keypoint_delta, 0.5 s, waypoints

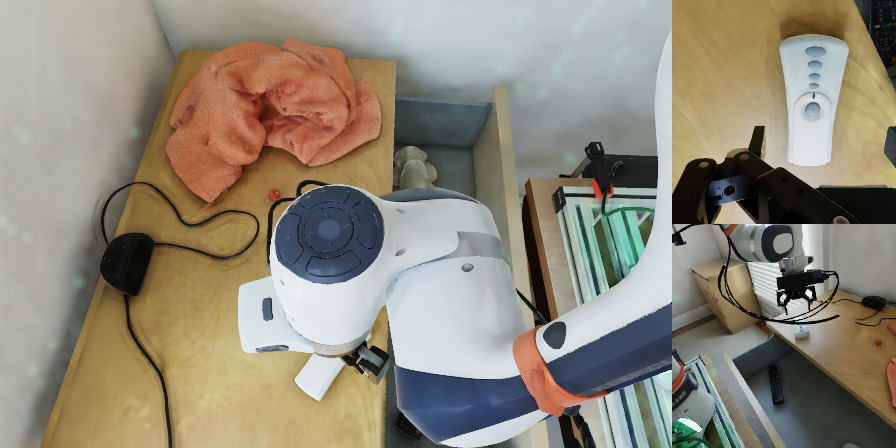R -6 584 119, 0 100 0, 79 0 -61, 87. Camera 671, 0 89 46, 100 0 0

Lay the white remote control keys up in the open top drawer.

R496563497505501495494501507
